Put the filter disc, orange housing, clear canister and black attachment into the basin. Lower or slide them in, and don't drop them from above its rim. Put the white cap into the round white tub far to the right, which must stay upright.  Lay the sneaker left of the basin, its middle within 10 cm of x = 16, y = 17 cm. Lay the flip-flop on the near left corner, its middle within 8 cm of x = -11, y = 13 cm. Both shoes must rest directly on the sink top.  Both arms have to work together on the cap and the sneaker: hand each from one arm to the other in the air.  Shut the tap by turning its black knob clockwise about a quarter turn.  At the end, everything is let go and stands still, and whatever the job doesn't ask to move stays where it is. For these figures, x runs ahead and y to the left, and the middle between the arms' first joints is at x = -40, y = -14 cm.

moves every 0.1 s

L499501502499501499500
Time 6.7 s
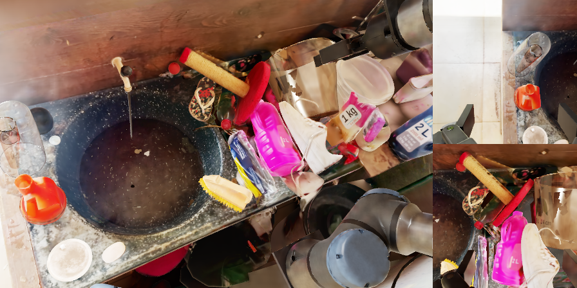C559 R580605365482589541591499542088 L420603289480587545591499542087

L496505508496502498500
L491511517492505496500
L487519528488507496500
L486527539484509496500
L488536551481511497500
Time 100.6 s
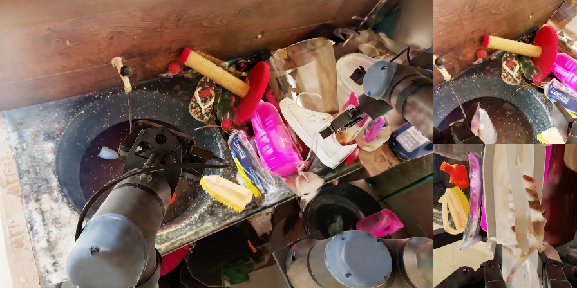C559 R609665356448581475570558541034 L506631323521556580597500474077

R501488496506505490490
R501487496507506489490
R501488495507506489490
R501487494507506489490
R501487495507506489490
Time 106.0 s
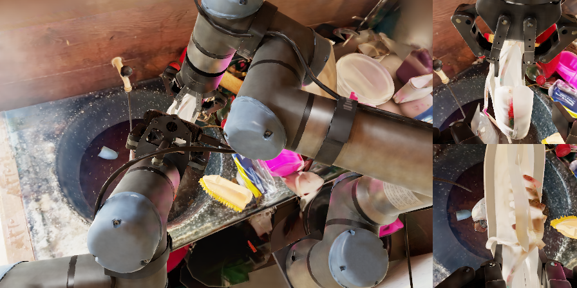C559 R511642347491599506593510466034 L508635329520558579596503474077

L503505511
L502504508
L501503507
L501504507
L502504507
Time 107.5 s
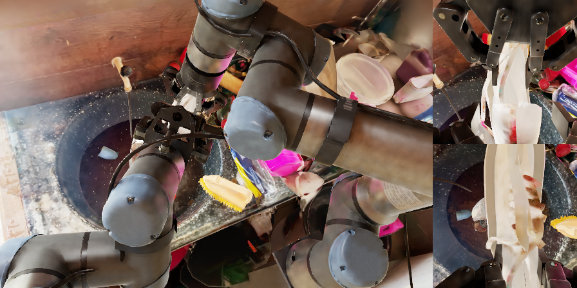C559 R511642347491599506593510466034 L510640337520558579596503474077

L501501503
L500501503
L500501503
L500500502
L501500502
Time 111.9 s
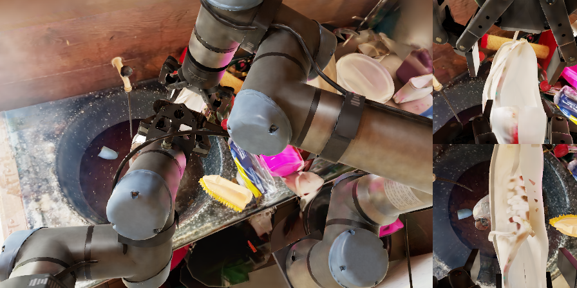C559 R511638347491599505593510466080 L511641340519558579597503474049

R499488500
R500486500
R499482500
R500488500
R499488501
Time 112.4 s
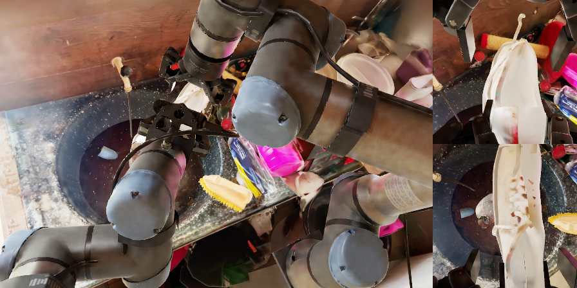C559 R511633347491599505593510466080 L511641340519558579597503474049

R500486501
R499482501
R500488500
R500494500
hold
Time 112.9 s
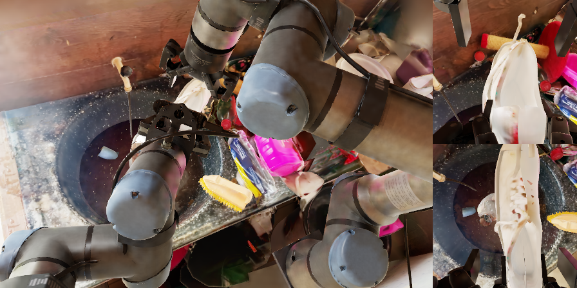C559 R511628347491599505593510466080 L511641340519558579597503474049

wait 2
R502498502
R507495505501497501500
R516491510503494501500
R526487515505490502500
R535485519506488502500
R543483522508486502500
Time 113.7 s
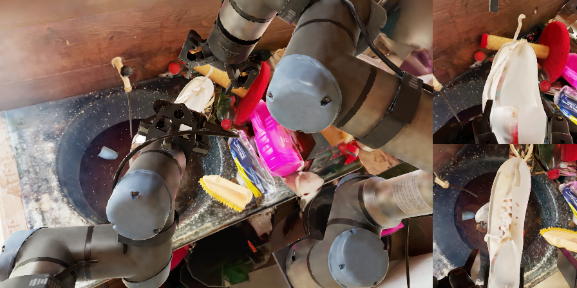C559 R521623353487599510597515479080 L511641340519558579597503474049

R548481522509485502500
R554480522511483501500
R557480520511482500500
R560481518512482499500
R560482515512482498500
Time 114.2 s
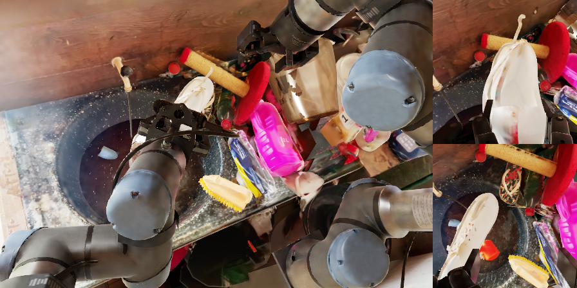C559 R543615361483596521598517505080 L511641340519558579597503474049

R560483512513483497500
R558484509513483496500
R555486506512485495500
R550488503511486495500
R543491501510489495500
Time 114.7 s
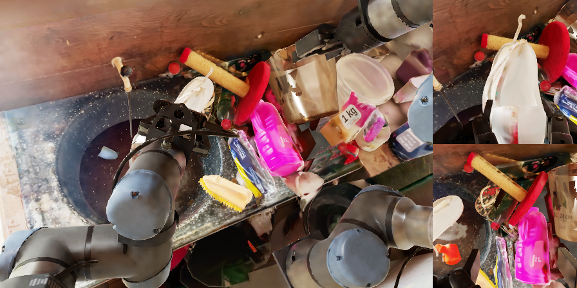C559 R571607365481591536594506535080 L511641340519558579597503474049

R535493500508491495500
R526495499506493496500
R516497499503496497500
R508499499
R502500500
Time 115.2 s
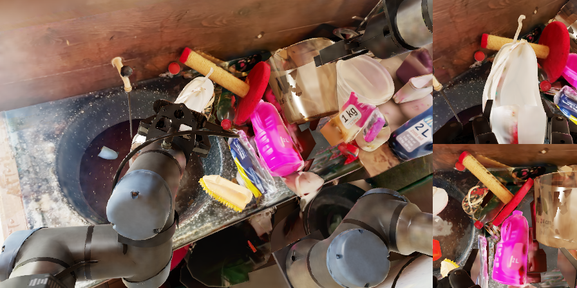C559 R580605365482590541591499542080 L511641340519558579597503474049

hold
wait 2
L496501500
L484503500499498501490
L465506500499496501490
L447509499498494501490
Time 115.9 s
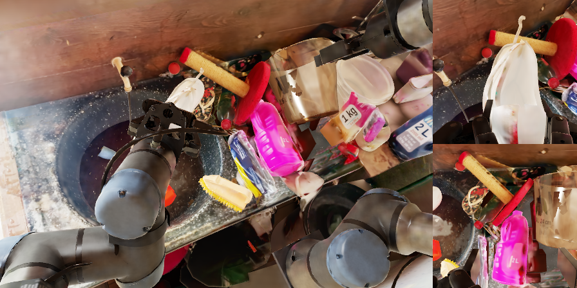C559 R580605365482589541591499542080 L503643340517559579597504477049

L433512495498493500490
L425513491498491500490
L420514485498490499490
L418514481499489499490
L419514476500488499490
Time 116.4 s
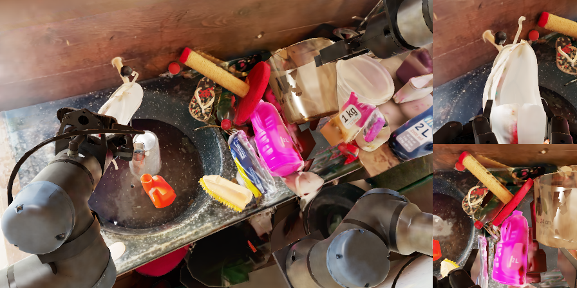C559 R580605365482589541591499542080 L468649334505561579600502491049

L423513472501488499490
L430512470501488499490
L438509470502489499490
L448508472502490499490
L458506476503492499490
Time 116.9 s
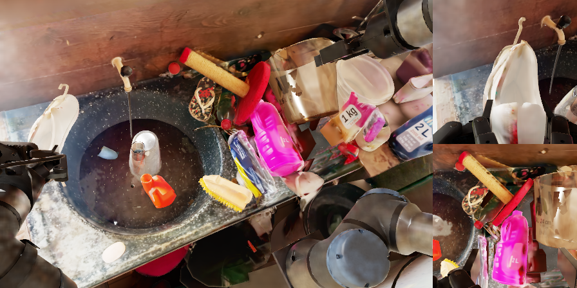C559 R580605365482590541591499542080 L439654321492559581600501509049

L469504481502494499490
L481502488502496500490
L492500495
L498500499
hold
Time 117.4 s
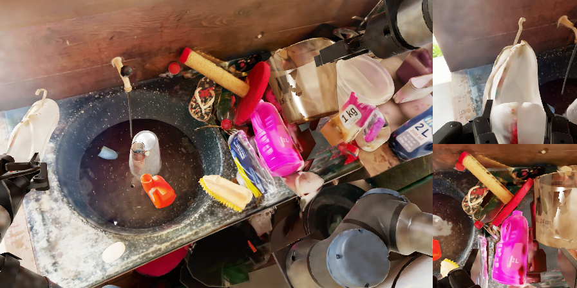C559 R580605365482590541591499542080 L433655317489557581599500514049

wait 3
L499501500
L497502501
L493505503500498500490
L490508505500497500490
L487511506500495501490
L486513507500495501490
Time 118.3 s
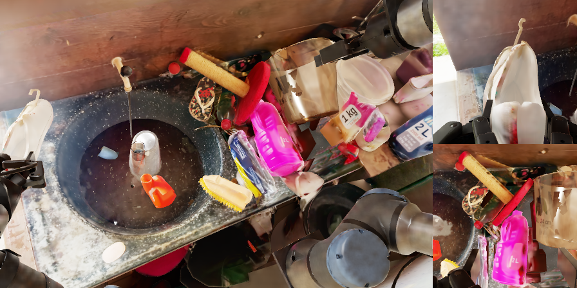C559 R580605365482590541591499542080 L429657318486557581599501517049

L486516508500494501490
L486518508501494501490
L486519509502494502490
L487520508502493501490
L490520507502493501490
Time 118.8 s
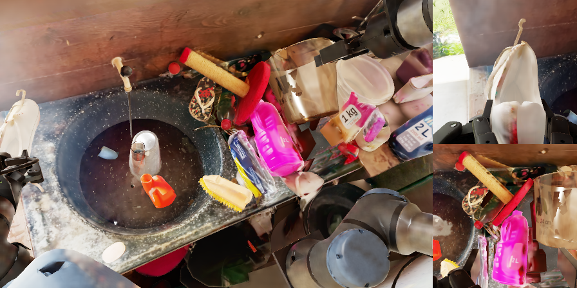C559 R580605365482590541591499542080 L422666322475555580596503528049

L492520506503492501490
L494519505504493501490
L497519504504493501490
L498517503504493501490
L500515502505494501490
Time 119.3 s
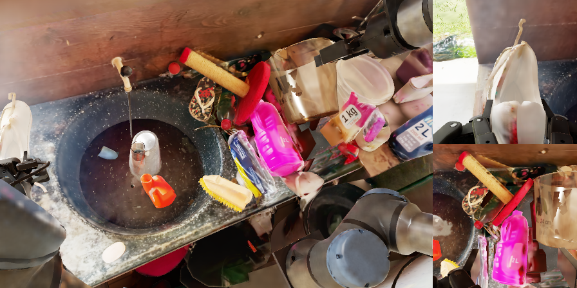C559 R580605365482590541591499542080 L420674324465549580592503539049

L501513500505494500490
L502511499504495500490
L503509499503496500490
L503507499502497500490
L502504499
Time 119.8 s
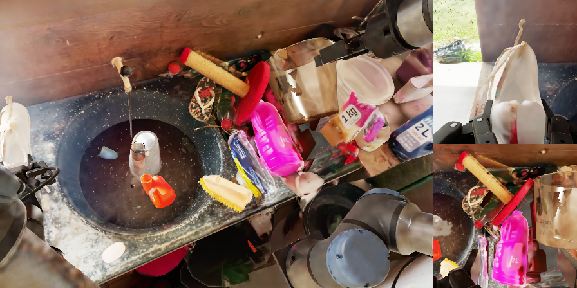C559 R580605365482590541591499542080 L420678324459544580589501545049

L501502499
hold
hold
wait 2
L500506501
L500512501
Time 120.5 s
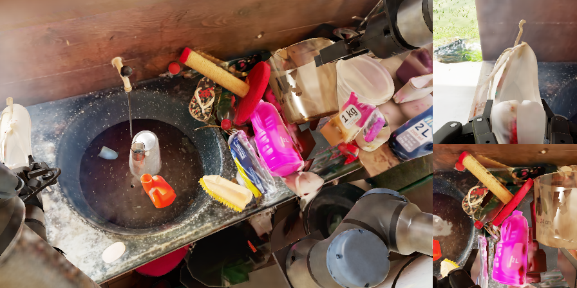C559 R580605365482590541591499542080 L421679324459544580589500545049

L499517502
L499515502
L499513502
L500511502
L500509502
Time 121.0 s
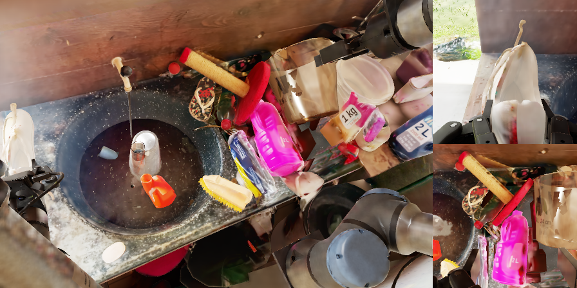C559 R580605365482590541591499542080 L420686325459545580589500545049

L500507502
L499506501
L499506501
L500504501501500500531
L500503501501500500531
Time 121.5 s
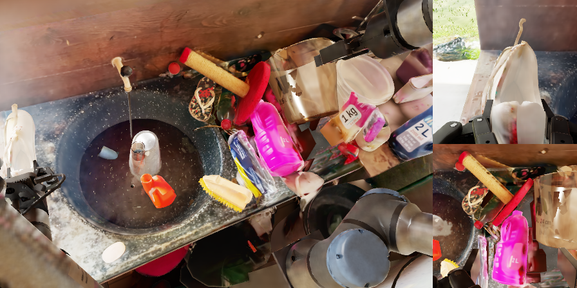C559 R580605365482590541591499542080 L420688325459544580589500545052

L500501500500500500531
L499501500500500500524
L499500500500500500511
hold
hold
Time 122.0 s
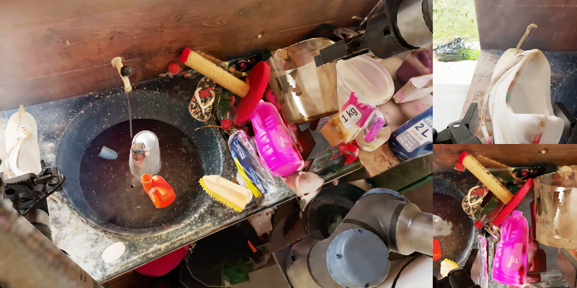C559 R580605365482590541591499542080 L420688325459544580589500545080

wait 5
L502495497495500498500
L503490494491500495500
L505486492488501494500
L503490494491501496500
L504490494491501496500
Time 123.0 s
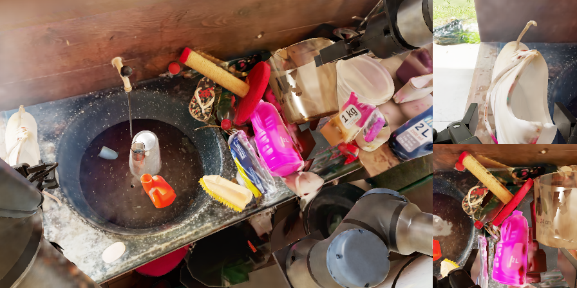C559 R580605365482590541591499542080 L421685323463556574590500545080

L504490493490500495500
L505486492488501494500
L504489494491501496500
L504489496491501496500
L504489496490500495500
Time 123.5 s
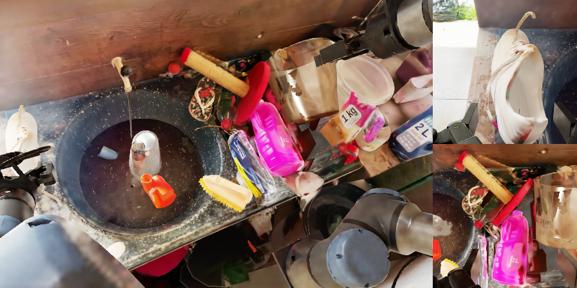C559 R580605365482590541591499542080 L423680320469570564590500544080

L504484496488500494500
L503489497492500496500
L504489499493496496500
L504489499493492496500
L505484499491490494500
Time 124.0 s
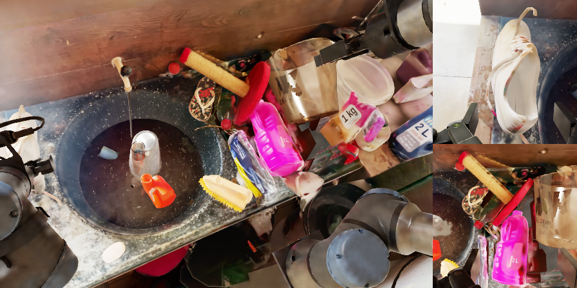C559 R580605365482590541591499542080 L425674319471581551587500549080

L505486499492490494500
L505485501492491494500
L506485502492490495500
L504489502494494496500
L504490502494493496500
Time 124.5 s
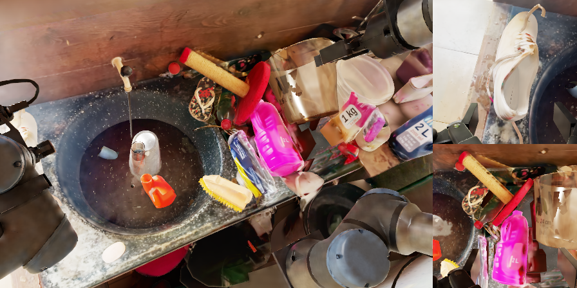C559 R580605365482590541591499542080 L427668319472589537579499561080

L504489502493493495500
L505485503492490495500
L504490501494494496500
L502496501497497498500
hold
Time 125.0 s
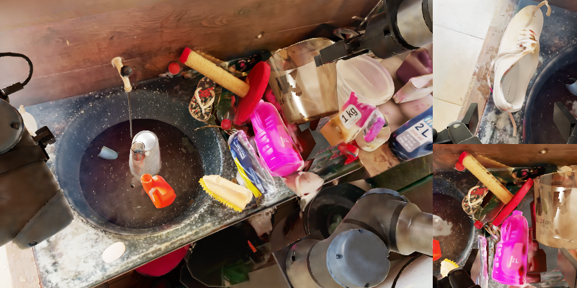C559 R580605365482590541591499542080 L428664319475593527573501568080

hold
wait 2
L501499506
L504494520501499500500
L511489542501497499500
L520485563501496499500
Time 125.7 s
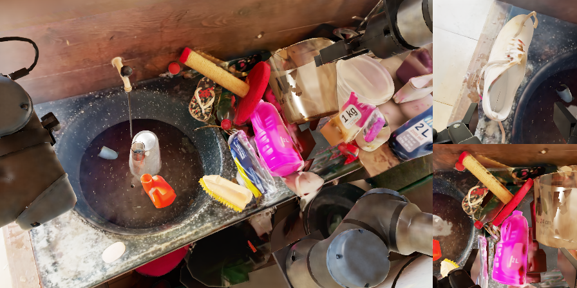C559 R580605365482590541591499542080 L430661329474593527572499569080

L532484579500495499500
L545486589501495499500
L559490593501494499500
L569495590502494499500
L575499581502495500500
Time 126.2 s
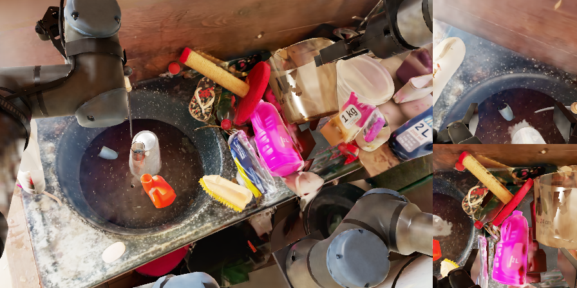C559 R580605365482590541591499542080 L454656369473593527566497575080

L573502567503496500500
L562503549502497500500
L541503529
L518502512
L504502503
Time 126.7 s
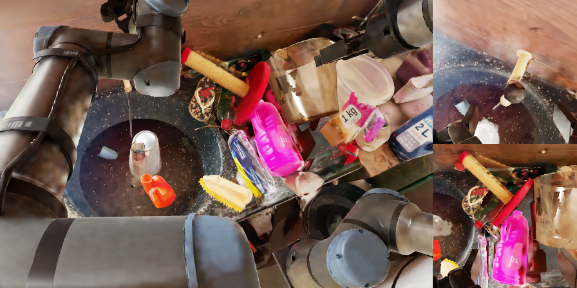C559 R580605365482590541591499542080 L475656386472592528563495577080

hold
hold
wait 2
L499505502500499500466
L498509503500499500466
L498511504501500500467
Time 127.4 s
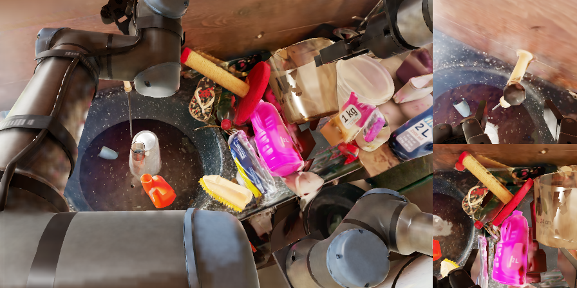C559 R580605365482590541591499542080 L475658387472592528562495578062

L498510503501500500483
L498511502
L498510502
L498507501
L498506501
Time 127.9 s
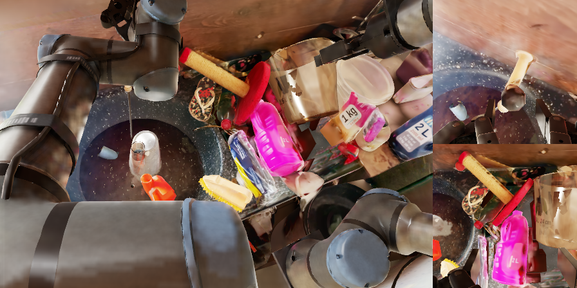C559 R580605365482590541591499542080 L474662388472592529562495578045

L498506501
L497507501
L498507501
L498506501
L499506501
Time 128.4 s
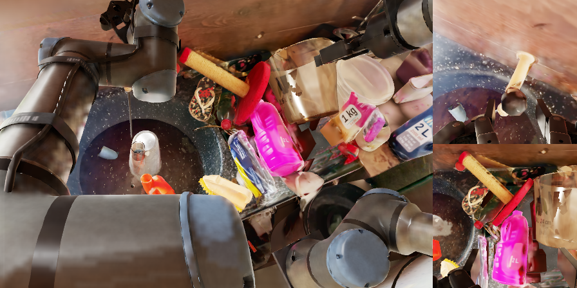C559 R580605365482590541591499542080 L473664389472592529562495578045

L498505500
L498505500
L499504500
L499504500
L499504500
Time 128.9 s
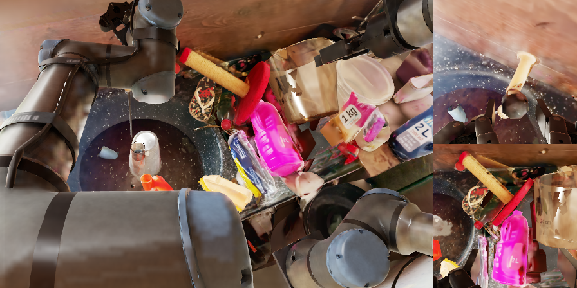C559 R580605365482590541591499542080 L473666389472592529562495578045

L499504501
L499504500
L499503500
L499503500
L499503501
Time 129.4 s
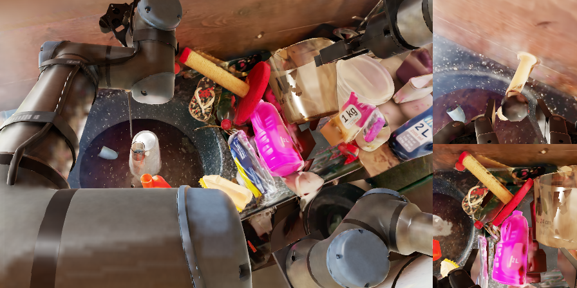C559 R580605365482590541591499542080 L472667390472592529562495578045

L499504501
L499504500
L499503501
L499502500
hold
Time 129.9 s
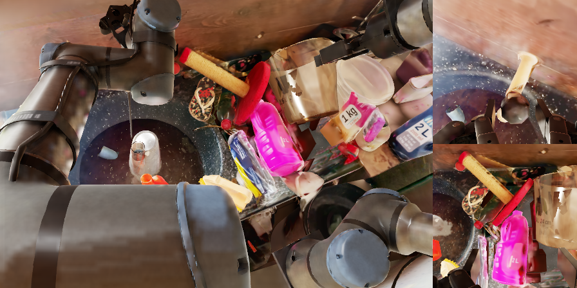C559 R580605365482590541591499542080 L472668390472592529562495578045

hold
hold
L499500500500500500460
L500500500500500500460
L500500500500500500460
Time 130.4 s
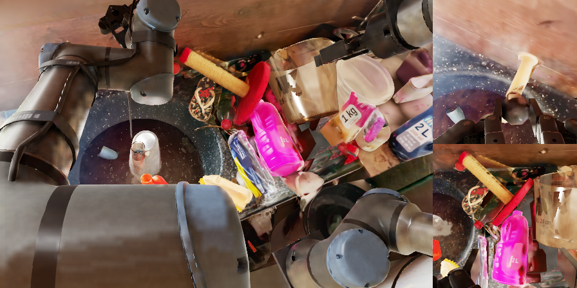C559 R580605365482590541591499542080 L472668390472592529562495578031

L500500500500500500469
L500500500499500500469
L500500500499500500469
hold
hold
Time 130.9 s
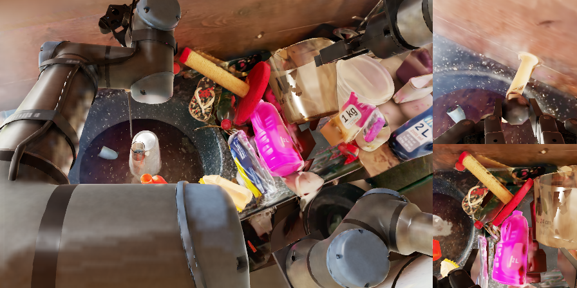C559 R580605365482590541591499542080 L472668390472592528562495578031

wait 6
L500500500499504502490
L500500500498508503490
L500500500497512504490
L500500500496513504490
L500500500496515504490
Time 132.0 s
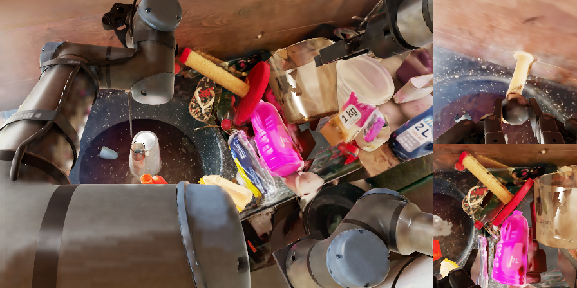C559 R580605365482590541591499542080 L472668390472592528573502568031

L500500500495516505490
L500500499495519505490
L500500499494520506490
L500500499493523507490
L500500499492524507490
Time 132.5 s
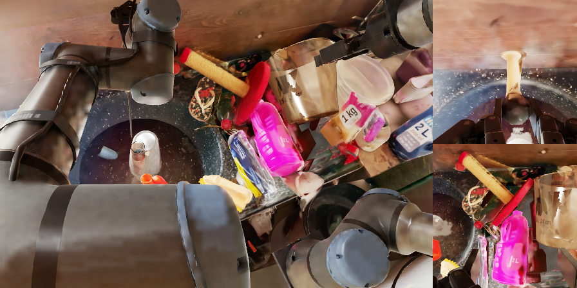C559 R580605365482590541591499542080 L472668390472592528590515541031

L500500499492526508490
L500500499492527508490
L500500499492527508490
L500500499491527508490
L500500500491526508490
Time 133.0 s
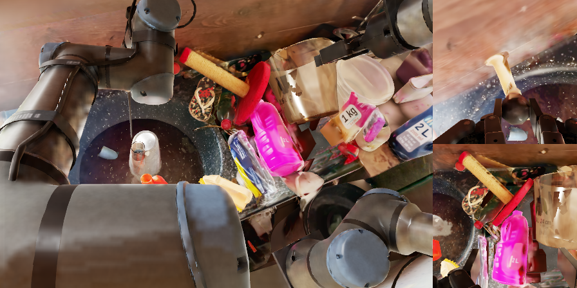C559 R580605365482590541591499542080 L471668390472592529596529503031

L500500500492526508490
L499500500493524507490
L500500500493523507490
L500500500494520506490
L500500500494518506490
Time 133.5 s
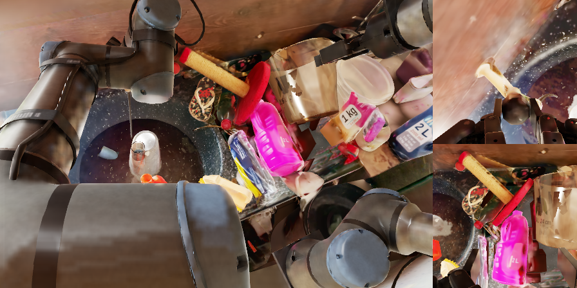C559 R580605365482590541591499542080 L471668390472592528584538461031

L500500500495515505490
L500500500496514504490
L500500500496513503490
L500500500497512503490
L500500500498507502490
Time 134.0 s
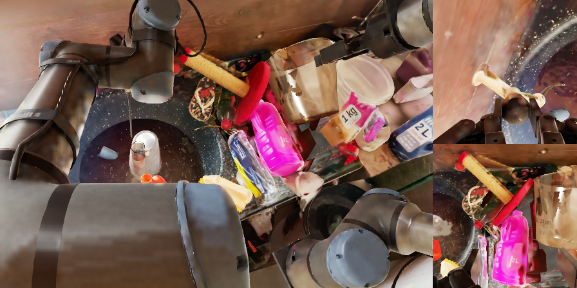C559 R580605365482590541591499542080 L471668390472592528571540442031

hold
hold
hold
L500500499500500500521
L500500499500500500521
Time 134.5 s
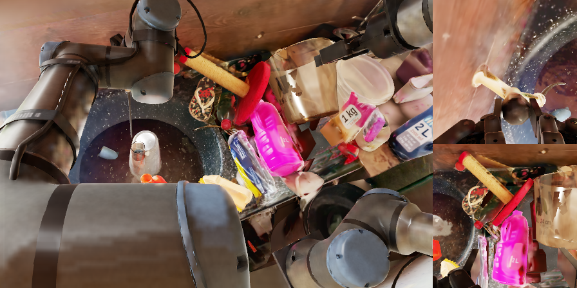C559 R580605365482590541591499542080 L471668390472592529570540441034

L500500499500500500521
L500500500500500500515
hold
hold
hold
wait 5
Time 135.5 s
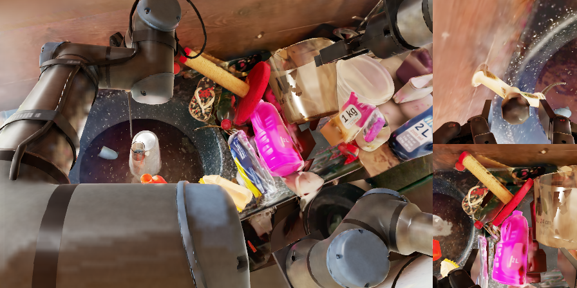C559 R580605365482590541591499542080 L471668390472592529570540441052

L502494498500500500523
L504489496500500500523
L505484495500500500522
L505485496500500500509
L507485497500500500512
